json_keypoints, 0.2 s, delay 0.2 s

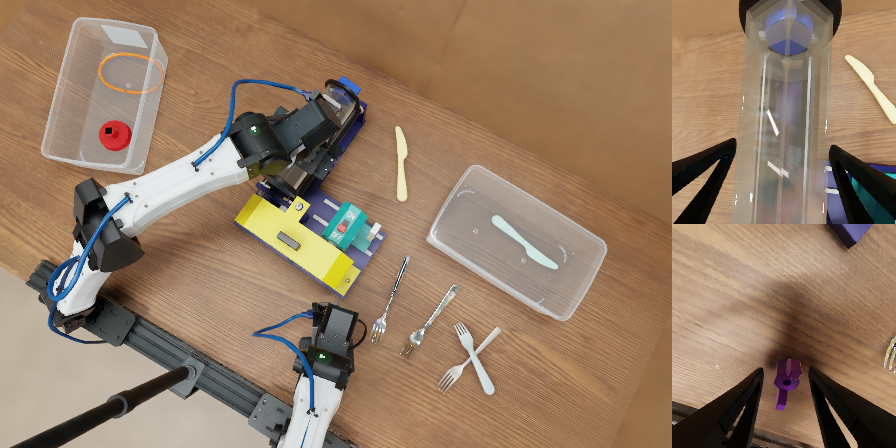R 164 -218 18, -1 0 -100, 54 -84 -1, 48. L 507 10 131, 46 4 -89, -9 -99 -9, 92. Camera 271 -180 959, 14 8 -99, 49 -87 0
{"right": {"points": [165.9, -218.7, 138.1, 145.8, -189.9, 18.4, 183.0, -247.1, 17.9]}, "left": {"points": [451.4, 5.8, 236.9, 501.7, -45.2, 125.5, 511.8, 65.9, 135.5]}}

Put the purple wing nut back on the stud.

{"right": {"points": [166.4, -219.6, 139.1, 159.4, -211.0, 19.2, 170.2, -227.8, 19.0]}, "left": {"points": [451.3, 5.7, 240.6, 504.6, -14.7, 132.1, 509.1, 35.1, 136.5]}}
